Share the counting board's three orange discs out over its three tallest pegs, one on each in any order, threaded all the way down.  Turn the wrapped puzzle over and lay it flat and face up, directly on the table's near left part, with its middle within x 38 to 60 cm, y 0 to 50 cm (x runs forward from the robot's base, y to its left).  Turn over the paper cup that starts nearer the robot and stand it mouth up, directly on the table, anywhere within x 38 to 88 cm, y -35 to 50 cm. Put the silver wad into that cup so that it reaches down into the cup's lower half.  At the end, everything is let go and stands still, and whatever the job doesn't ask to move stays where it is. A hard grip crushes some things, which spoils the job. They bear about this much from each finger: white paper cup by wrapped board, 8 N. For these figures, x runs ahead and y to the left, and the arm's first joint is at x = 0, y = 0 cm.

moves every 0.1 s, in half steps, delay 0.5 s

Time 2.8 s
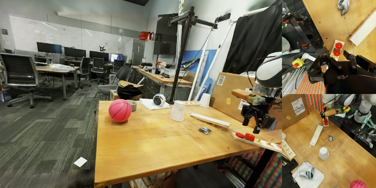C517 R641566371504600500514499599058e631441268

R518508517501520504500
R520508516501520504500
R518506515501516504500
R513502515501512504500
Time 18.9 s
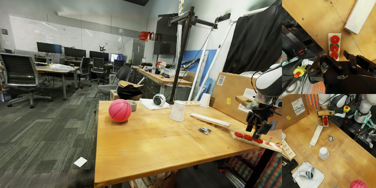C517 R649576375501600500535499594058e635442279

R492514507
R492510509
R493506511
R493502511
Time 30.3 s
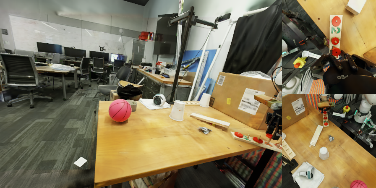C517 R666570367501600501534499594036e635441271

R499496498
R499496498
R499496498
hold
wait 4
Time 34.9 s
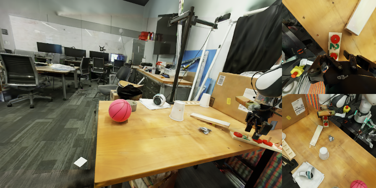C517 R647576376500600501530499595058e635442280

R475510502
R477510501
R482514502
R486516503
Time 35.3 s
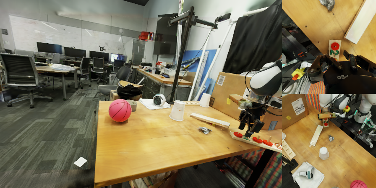C517 R641575378501600502530498595058e634442280

R488518502
R492516503
R493510504
R496506506
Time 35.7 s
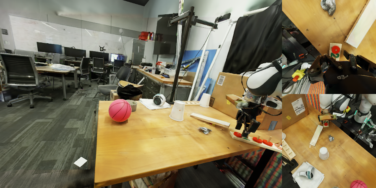C517 R638576378500600501529499596058e634442281

R496504506
R497504505
R497504503
R497504503
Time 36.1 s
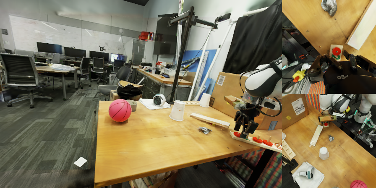C517 R637578378500600500529500596058e634443282

hold
R503502501
R504500501
R506500500
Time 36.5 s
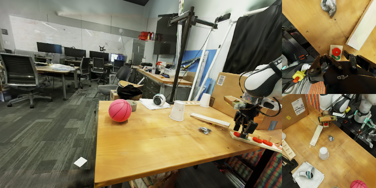C517 R636578378500600500530500595058e634443283

R506500500
R504500501
R504500499
hold
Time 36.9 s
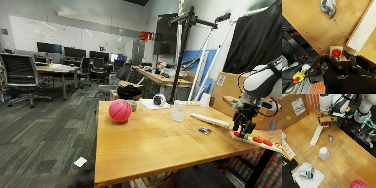C517 R635579378500600500530500595058e634443284

hold
hold
hold
R500500500500500500460
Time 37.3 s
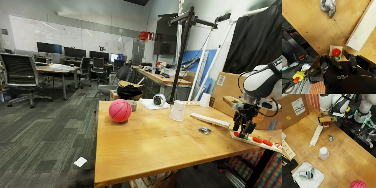C517 R636579378501600500530500595058e634443284

R500500500500500500460
R500500500500500500460
R500500500500500500460
R500500500500500500462
R499500498500500500465
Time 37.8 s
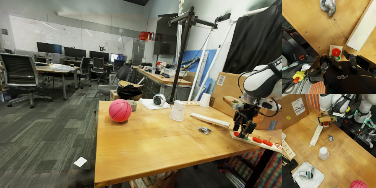C517 R636579378501600500530500595056e634443284

R499500498500500500465
R499500498500500500465
hold
hold
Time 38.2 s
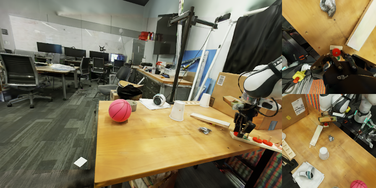C517 R636579378501600500530500595036e634443284

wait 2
R500492494
R501486489
R501464489
R501442491
R509428489
R519420487
R543428477
R564442466
R560460465
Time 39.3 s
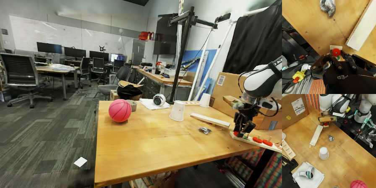C517 R636577379501600501530499595036e634443282

R566470459497498505490
R568476452497498505490
R562478452497496505490
R569476447497496505490
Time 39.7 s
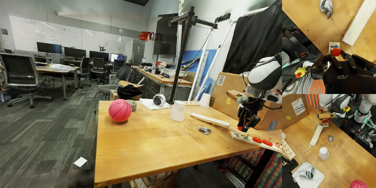C517 R641568378503600501531498595036e633442276

R573474446497496505490
R565474449
R562476452
R552478455
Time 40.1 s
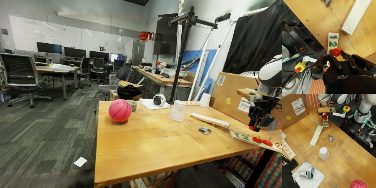C517 R653566375503600501532498595036e633441272

R545482457
R538484462
R526486466
R520492470
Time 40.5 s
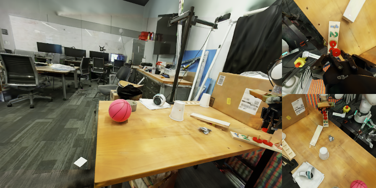C517 R664564370502600501532498595036e634441269

R514496474
R513500475
R509500478
R508504480
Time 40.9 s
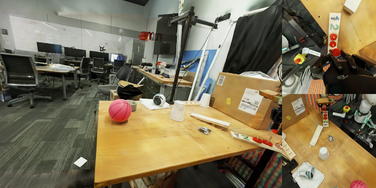C517 R671563367502600501532498595036e634441267

R508508485
R508512487
R507510489
R506508492
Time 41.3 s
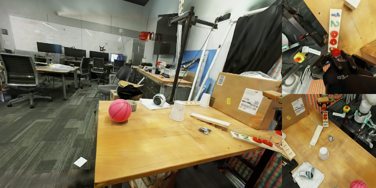C517 R673563366501600501532499595036e634441267

R504506494
R505504496
R503504497
hold
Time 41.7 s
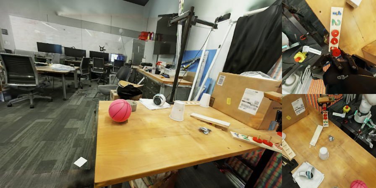C517 R674564364501600500532500595036e635441267

hold
R494500502
R494500502
R494498502
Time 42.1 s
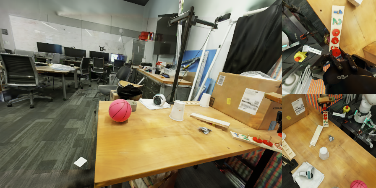C517 R674565364501600500530500595036e635441267

R496498501
hold
hold
hold
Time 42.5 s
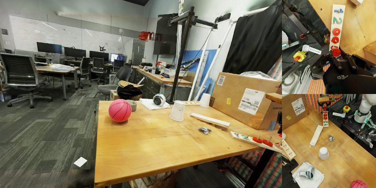C517 R674565364501600500530500595036e635441267

R500500500
R499502498
R499504498
R499504498
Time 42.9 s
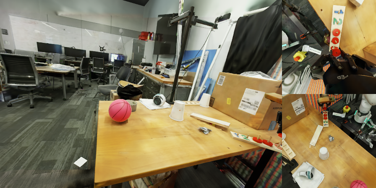C517 R674565364500600500530500596036e635441267

R499506498502502499490
R500506500
R500506500
R499506498
R500508500
R500510500
R498510501
R498508501
R500506500
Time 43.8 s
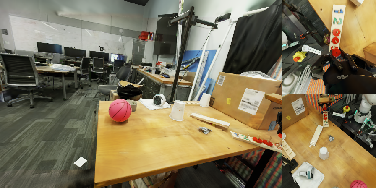C517 R674566364501600501530499596036e635441267

R500504500
hold
hold
hold
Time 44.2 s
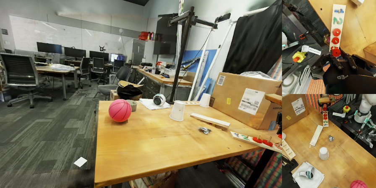C517 R674566363501600501530499596036e635441267

hold
hold
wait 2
R501504502
R501510504
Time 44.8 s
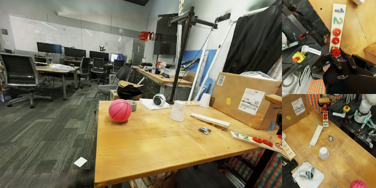C517 R674567363501600501530499595036e635441268

R499514504
R499518504
R499520503
R499520503
R498518501
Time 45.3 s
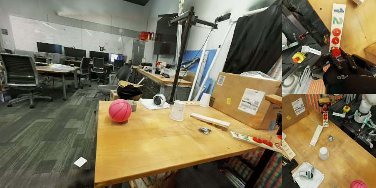C517 R674567364501600501530499595036e636441268

R496518501
R496512501
R496506501
hold
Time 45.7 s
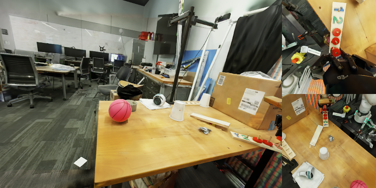C517 R674570364501600501530499595036e636441270

hold
hold
hold
hold
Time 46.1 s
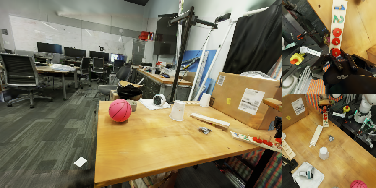C517 R674572364501600501531499595036e637441272

R498504501
R499510503
R499516503
R499520503
R498522501
R498522501
R498516501500500500523
R498510501500500500523
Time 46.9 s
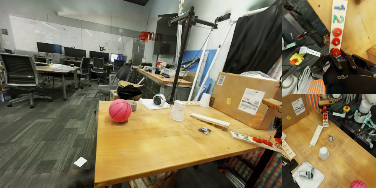C517 R674573364501600501530499595036e637441272

R498504501500500500523
R498502501500500500516
R498500501500500500508
hold
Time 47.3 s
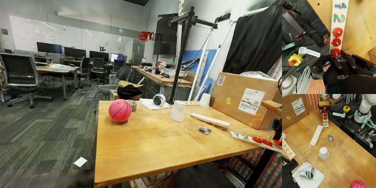C517 R674576364501600501530499595036e638442274

hold
hold
hold
hold
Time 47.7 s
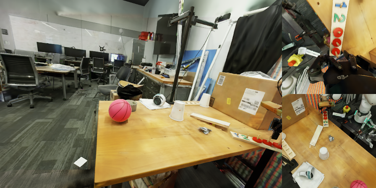C517 R674576364501600501530499595058e638442274

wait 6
R500458500
R500416500
R487396506502502506523
R477388512506506511523
R451418525511512521521
R434450535514514529513
R421480541517516537505
R420496546517516539500
R425502553520516540500
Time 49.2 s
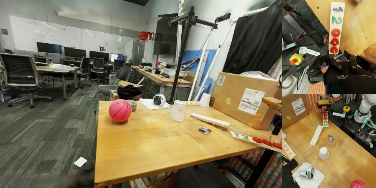C517 R673567366500600503532497595069e636441270

R429506558521518537500
R429510560523518537500
R429512560523518537500
R429512558525518536500
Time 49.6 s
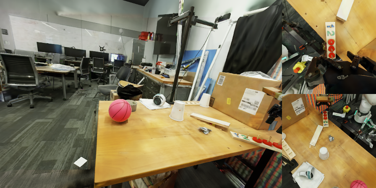C517 R662561372485598512543495590082e635441267

R431512559524518534500
R455510541517512524500
R462510538515510520500
R466508537515510520500
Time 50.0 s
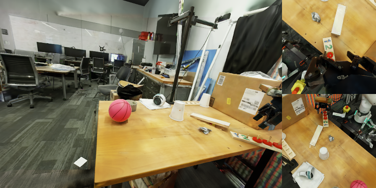C517 R650562381468591526554495584082e637441269

R465506541517510520500
R477504533513506513500
R483508531512506511500
R487510530511504509500
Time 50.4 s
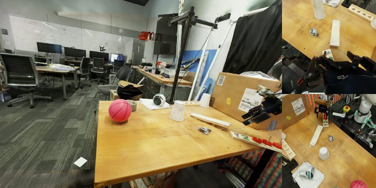C517 R641564387457582537562497578082e637442274

R489512529511504509500
R493512528509504508500
R494510527509502508500
R493508528509502508500
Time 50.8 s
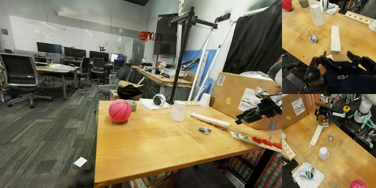C517 R635565391452576544567499574082e638442277

R493506528511502507500
R490506527509500508500
R493502523508498506500
R496498520508498504500
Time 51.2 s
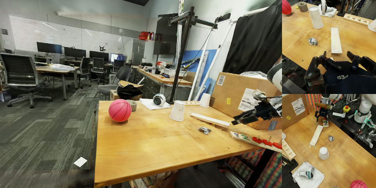C517 R633568392450572548570500572082e638442280

R498492520508496504500
R498490518508496504500
R498490518505496503500
R499490515505496503500
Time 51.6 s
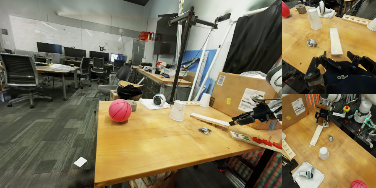C517 R632570394450570551572501570082e638443283

R500492513
R499496509
R499500504
hold
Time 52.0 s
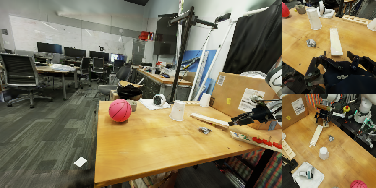C517 R632570394449569552572500570082e638443284

hold
hold
hold
hold
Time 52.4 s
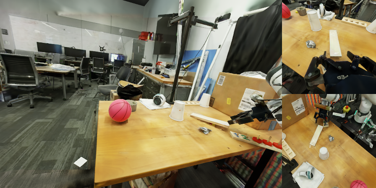C517 R632569396448568552571500571082e638443285

R497512503
R494524506
R492532507
R491534510
R493532511
R493526511
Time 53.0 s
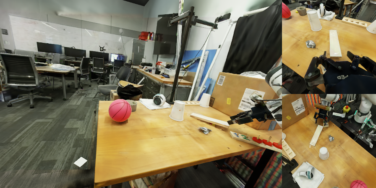C517 R632569396448568552571500571082e638443286

R493524511
R494520508
R494518506
R493518504
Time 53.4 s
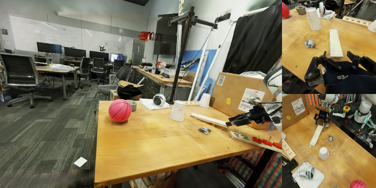C517 R630573397448567552571500571082e638444289

R494512502
R494508502
R496504501
R496502501
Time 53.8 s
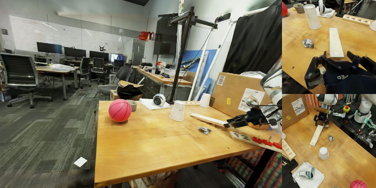C517 R630576398448568552571500571082e638445292

R496502499500500500460
R496502499500500500460
R496502499500500500460
R497502499500500500460
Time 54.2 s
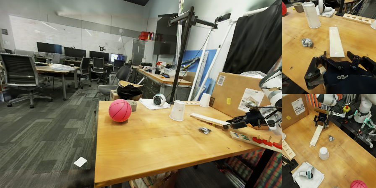C517 R630577398448568552571500571082e638446294

R500502500500500500460
R504500499500502500460
R504500499500502500460
R504500499500502500460
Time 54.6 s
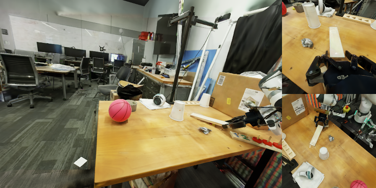C517 R629577398448567552571500571062e637446294

R504500499
R504500499
hold
hold
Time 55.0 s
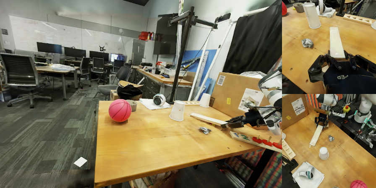C517 R629578398448567552571500571053e637446294

hold
hold
hold
hold
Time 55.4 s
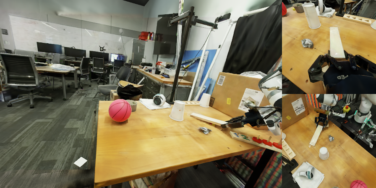C517 R629578399448567553571500570053e637446294

R501462497493500492490
R501424497486500484490
R496390495478500478490
R487362494477500474490
R472356486473500471490
R462362475473502469490
R456376462470502466490
R452388453467500465490
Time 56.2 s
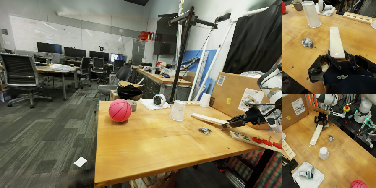C517 R631574398452574547570500571053e637445289

R452402446464498463490
R457408447464496462490
R458420451466494461490
R457430453467490458490
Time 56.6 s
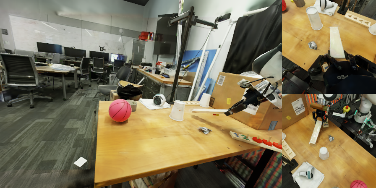C517 R626554398464586535568498573053e635442275

R455442454469488458490
R453450455471484457490
R451454455471482457490
R451458460472482455490
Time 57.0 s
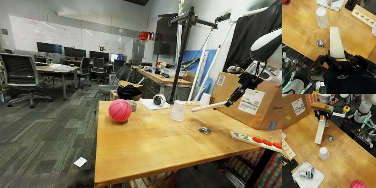C517 R617542391480596519564498577053e631441266

R445462464472482455490
R442464467475480456490
R439470468476478455490
R439472468481478456490
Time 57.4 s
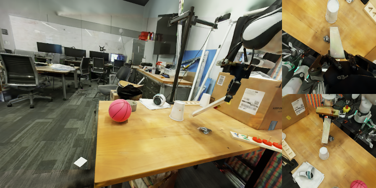C517 R608535383499600504554497584053e628441265

R436480467485476455490
R433484465487476454490
R433492464491474454490
R431496464493472454490
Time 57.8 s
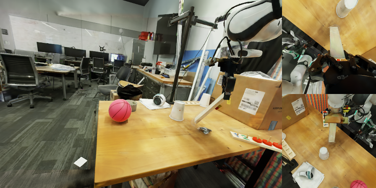C517 R599532375520598493542498591053e626442269

R429500465495470455490
R427500465497470454490
R425502466500468456490
R423502467500468456490
